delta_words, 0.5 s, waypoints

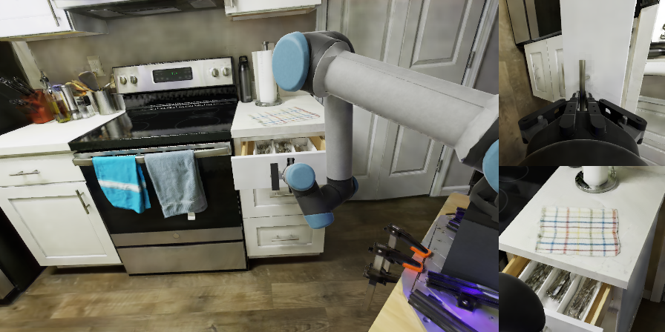R 122 468 828, 2 47 88, 1 -88 47, 12. Camera 333, -4 45 89, 100 8 0

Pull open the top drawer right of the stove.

R left 3 up 1 near 139 tipaway 0 close 12
